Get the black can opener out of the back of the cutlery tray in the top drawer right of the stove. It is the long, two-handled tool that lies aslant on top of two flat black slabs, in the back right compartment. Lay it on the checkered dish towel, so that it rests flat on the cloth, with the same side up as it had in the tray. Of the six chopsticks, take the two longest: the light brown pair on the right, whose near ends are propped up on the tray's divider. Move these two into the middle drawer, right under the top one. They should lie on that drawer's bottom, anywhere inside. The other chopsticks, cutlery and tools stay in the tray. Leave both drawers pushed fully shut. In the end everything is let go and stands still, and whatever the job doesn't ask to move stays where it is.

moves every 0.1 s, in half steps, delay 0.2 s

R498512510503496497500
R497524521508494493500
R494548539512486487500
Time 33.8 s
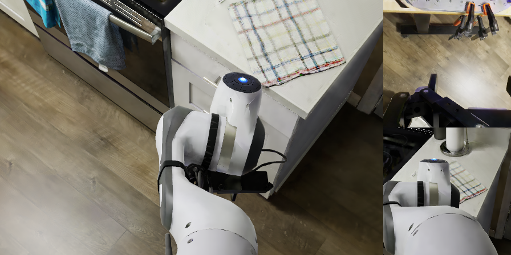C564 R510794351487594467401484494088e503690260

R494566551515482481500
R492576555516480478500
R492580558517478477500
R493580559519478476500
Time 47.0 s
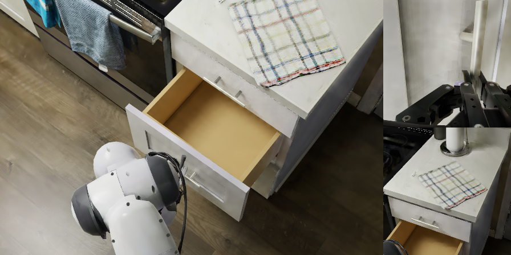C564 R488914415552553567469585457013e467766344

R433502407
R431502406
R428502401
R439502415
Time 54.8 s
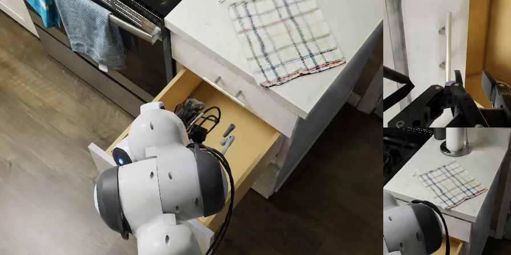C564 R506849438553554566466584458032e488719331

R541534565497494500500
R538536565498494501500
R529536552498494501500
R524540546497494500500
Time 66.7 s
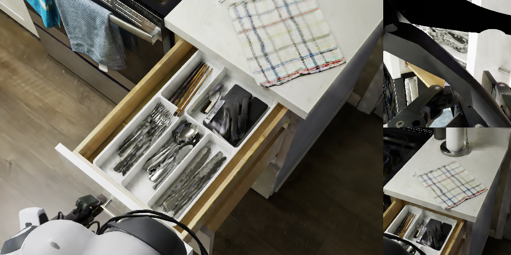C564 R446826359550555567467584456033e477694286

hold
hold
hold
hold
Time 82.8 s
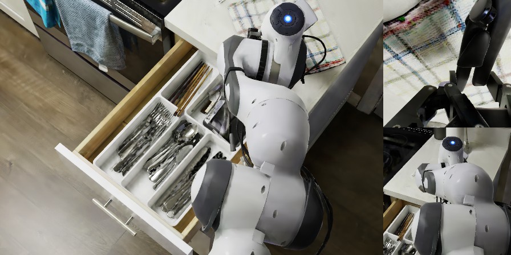C564 R551809466504590544401498515045e527720327

R539512575496508495490
R536520569496508495490
R531526560495508494490
R530526553495506494490
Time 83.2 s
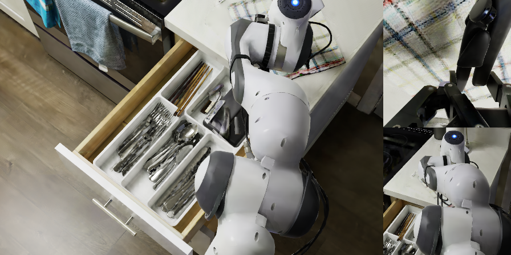C564 R557810478505590544402497517045e528732335

R524524543495506494490
R518526530495504494490
R513528518495504494490
R511528509493502492490
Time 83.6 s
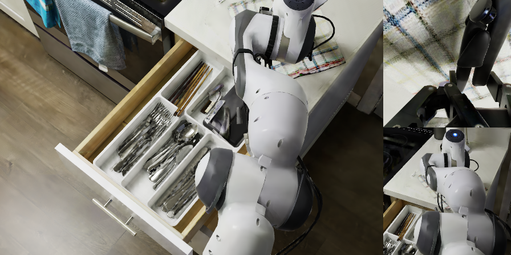C564 R559812484505590543402496519045e528741340

R508526503493502492490
R507524499493502492490
R506522498493502492490
R507522496493502492490
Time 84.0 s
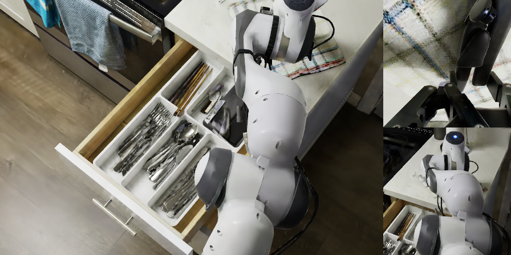C564 R560816486505590544402496520045e528746342

R507518496493502492490
R505514496495502491490
R505510496495502491490
R505506496495502491490
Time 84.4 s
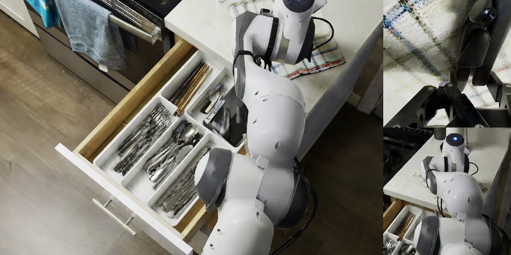C564 R560818486505590543402496520045e528748343

R505504496496502493490
R505504496496502493490
R505504496496502495490
R503502497
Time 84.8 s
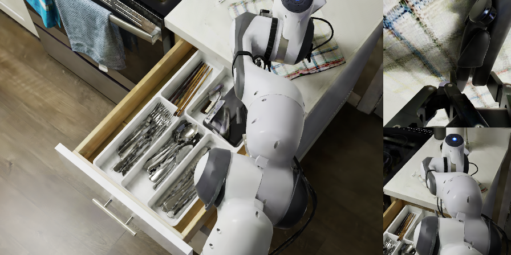C564 R560819486507590542402498519045e528748343

hold
hold
hold
R500502497500500500514
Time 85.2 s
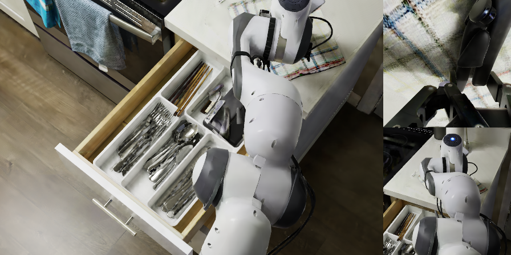C564 R561819486508591542402500520045e527748343

R499502498500500500514
R499502498500500500514
R499502498500500500508
hold
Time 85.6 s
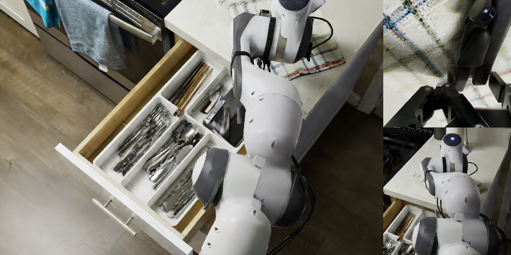C564 R561819486509591541402500521058e527748343

hold
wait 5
R499488493
R497474487
R484448469
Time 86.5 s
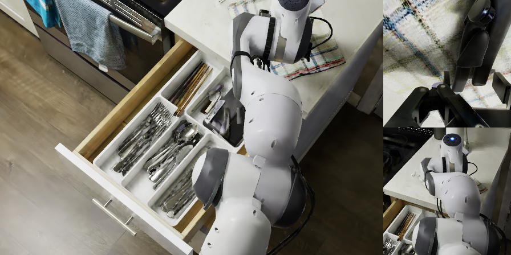C564 R561819486509591541402500521059e527747343

R471426451498502501500
R451432434496506501500
R435448422494508502500
R429468418494508502500
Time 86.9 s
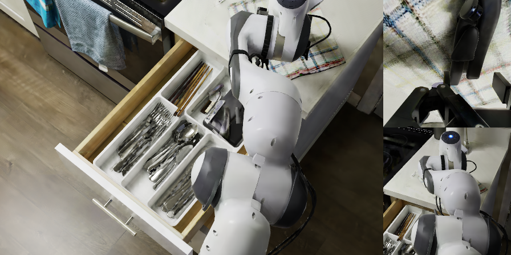C564 R558814484509591541402500521059e526743341

R424486418494508500500
R421494418494508500500
R418496421494508500500
R439494436497506500500
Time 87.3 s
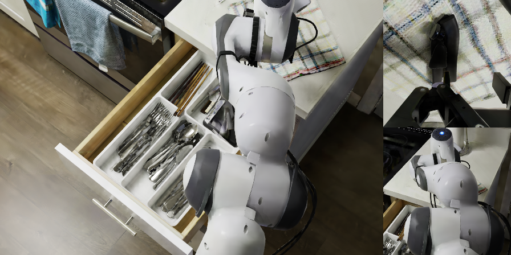C564 R548810476509592538403499525059e523729336

R441492438497506500500
R438490438497508500500
R427492434497508500500
R441488448499506498500
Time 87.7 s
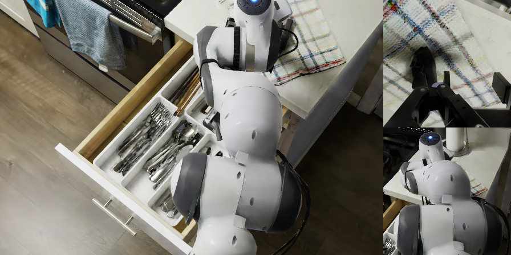C564 R538811468509593535404499529059e518721331

R437488446499506498494
R434488446499506498494
R425490441499508498500
R441488453
